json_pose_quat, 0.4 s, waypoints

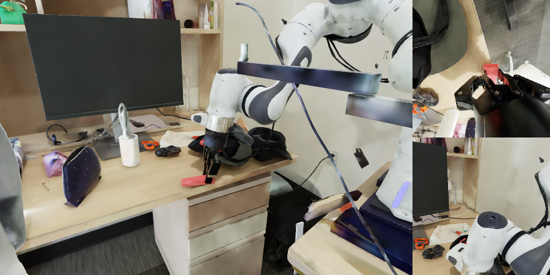R 469 275 22, 9 16 -98, -87 49 0, 37. Camera -75 752 446, 70 -61 -37, -65 -76 0
{"arm": {"position": [0.469, 0.275, 0.022], "rotation": [0.079, -0.500, 0.861, 0.047], "gripper": 0.037}}

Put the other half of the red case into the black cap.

{"arm": {"position": [0.484, 0.250, 0.094], "rotation": [0.081, -0.419, 0.904, 0.037], "gripper": 0.000}}
